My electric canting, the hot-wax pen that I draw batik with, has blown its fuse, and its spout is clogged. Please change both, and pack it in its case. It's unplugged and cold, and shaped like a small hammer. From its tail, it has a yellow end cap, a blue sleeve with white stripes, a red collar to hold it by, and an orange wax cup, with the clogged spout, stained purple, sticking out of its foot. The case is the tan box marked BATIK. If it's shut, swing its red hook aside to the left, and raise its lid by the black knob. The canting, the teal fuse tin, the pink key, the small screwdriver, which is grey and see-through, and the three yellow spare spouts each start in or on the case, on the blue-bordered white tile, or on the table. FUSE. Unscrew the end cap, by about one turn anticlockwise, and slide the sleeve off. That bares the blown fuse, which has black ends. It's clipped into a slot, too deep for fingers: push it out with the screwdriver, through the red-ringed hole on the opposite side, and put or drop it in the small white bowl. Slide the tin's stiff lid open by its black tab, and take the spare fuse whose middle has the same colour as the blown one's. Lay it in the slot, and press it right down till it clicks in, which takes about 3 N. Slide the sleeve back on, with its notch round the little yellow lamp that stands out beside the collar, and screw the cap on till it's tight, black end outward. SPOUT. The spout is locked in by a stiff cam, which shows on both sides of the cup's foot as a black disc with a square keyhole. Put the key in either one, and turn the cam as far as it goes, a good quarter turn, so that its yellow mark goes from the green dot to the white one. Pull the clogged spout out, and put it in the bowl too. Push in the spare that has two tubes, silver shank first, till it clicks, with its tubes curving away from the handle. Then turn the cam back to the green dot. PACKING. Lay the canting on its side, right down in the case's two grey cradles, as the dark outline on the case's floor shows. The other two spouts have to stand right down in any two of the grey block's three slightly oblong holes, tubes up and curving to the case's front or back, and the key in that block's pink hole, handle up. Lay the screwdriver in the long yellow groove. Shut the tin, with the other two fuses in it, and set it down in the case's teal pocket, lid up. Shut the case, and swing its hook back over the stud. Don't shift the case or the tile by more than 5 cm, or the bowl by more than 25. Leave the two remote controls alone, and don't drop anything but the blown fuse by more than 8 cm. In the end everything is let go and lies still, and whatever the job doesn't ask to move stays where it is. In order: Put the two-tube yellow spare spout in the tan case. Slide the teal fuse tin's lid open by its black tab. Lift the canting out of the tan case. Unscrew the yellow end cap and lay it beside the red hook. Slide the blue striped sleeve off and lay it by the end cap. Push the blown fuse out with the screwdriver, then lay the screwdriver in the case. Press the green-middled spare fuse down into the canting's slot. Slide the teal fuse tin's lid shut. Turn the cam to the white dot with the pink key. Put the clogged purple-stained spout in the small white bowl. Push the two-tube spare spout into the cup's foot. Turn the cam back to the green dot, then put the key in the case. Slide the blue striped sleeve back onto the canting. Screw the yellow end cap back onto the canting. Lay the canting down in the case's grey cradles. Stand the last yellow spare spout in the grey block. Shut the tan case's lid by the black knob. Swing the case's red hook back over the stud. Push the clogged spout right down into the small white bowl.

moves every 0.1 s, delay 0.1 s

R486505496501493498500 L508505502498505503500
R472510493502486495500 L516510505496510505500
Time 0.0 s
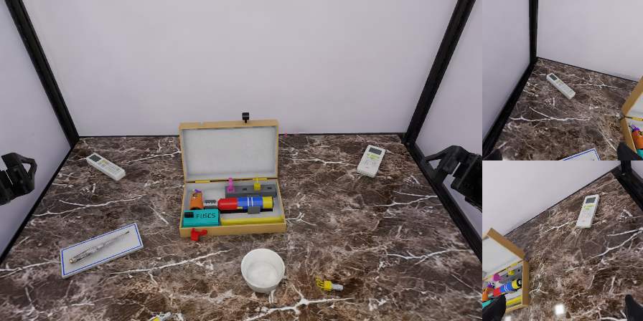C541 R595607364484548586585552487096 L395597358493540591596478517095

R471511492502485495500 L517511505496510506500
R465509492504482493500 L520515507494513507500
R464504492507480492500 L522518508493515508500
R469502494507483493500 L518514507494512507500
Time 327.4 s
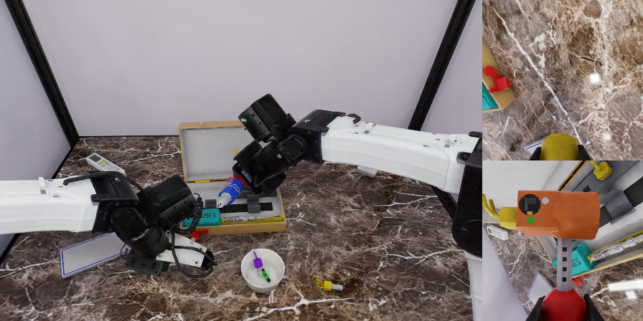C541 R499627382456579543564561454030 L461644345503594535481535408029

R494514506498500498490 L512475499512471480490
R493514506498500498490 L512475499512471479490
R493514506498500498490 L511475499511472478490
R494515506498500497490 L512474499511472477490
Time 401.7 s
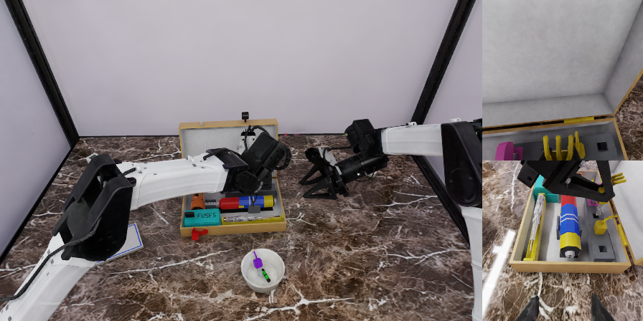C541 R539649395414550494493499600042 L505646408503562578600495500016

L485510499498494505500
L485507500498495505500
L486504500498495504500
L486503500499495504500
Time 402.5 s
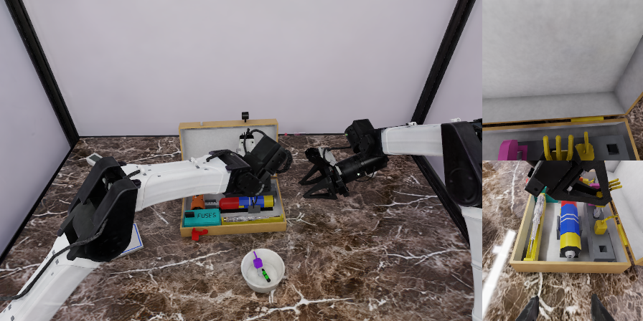C541 R539649395414550494493499600042 L503648407498563577600499504016

L494501501
L497500501
L498499502
L499499502
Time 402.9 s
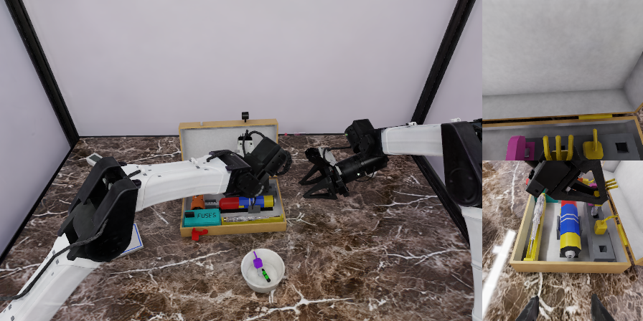C541 R539649395414550494493499600042 L502649407496564577600501505016

L499499502
L500499502
hold
hold
hold
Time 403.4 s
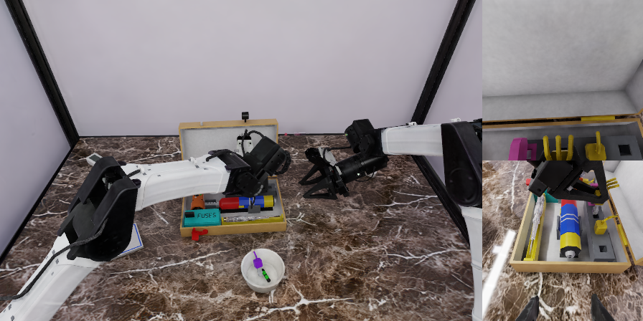C541 R539649395414550494493499600042 L501648408496564577600500505016

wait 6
L500501500
L500502501
L500503501
L499504501
L499505501
L499506500
L499508500
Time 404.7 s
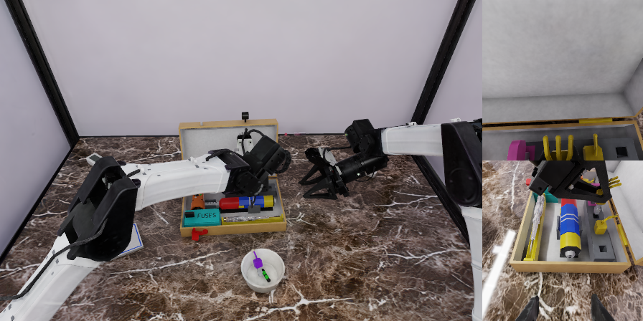C541 R539649395414550494493499600042 L502648408496563577600499506016

L498509499
L498509499
L498509499
L497509499
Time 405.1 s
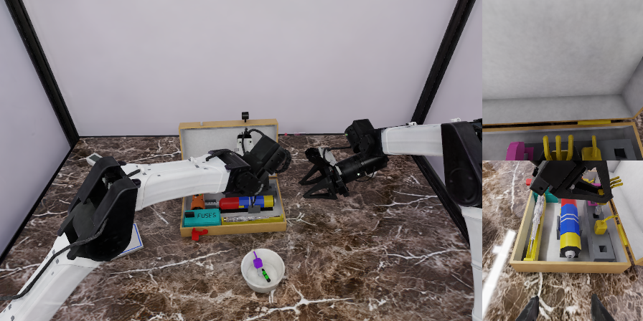C541 R539649395414550494493499600042 L502648408497563578600499506016

L497509499
L497509499
L497509498
L498509498
L499506498
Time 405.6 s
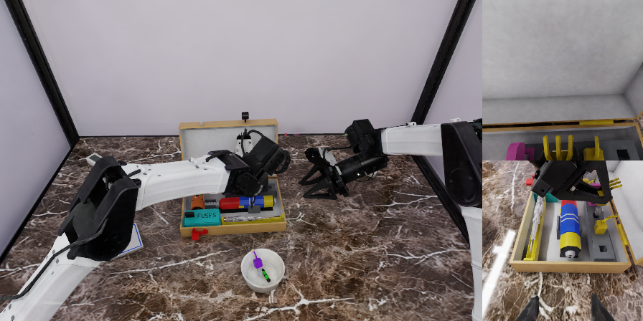C541 R539650395414550494493499600042 L501649408496563577600500506016

L500502499
hold
hold
hold
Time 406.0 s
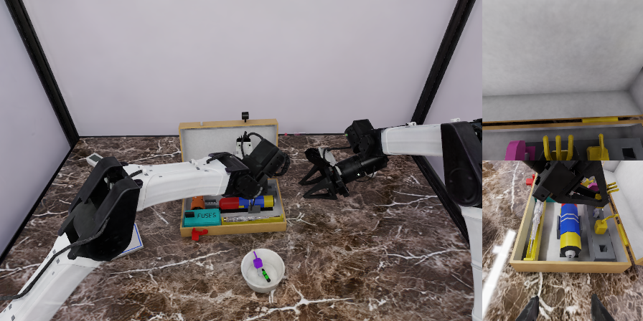C541 R539650395414550494493499600042 L501650408496564577600500506016

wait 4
L500500500
L500501500
L500502500
L500503500
L500506500
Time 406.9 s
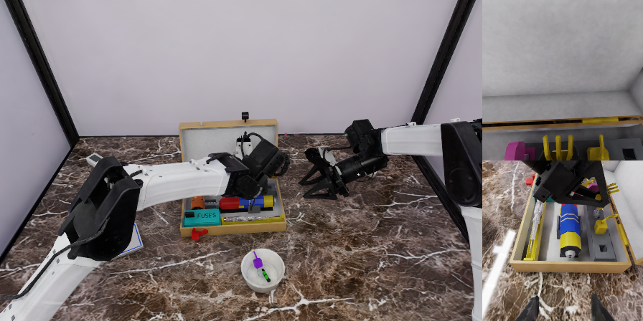C541 R539650395414550494493499600042 L501651408496564577600500505016

L500508500
L500507500
L500508500
L500510500
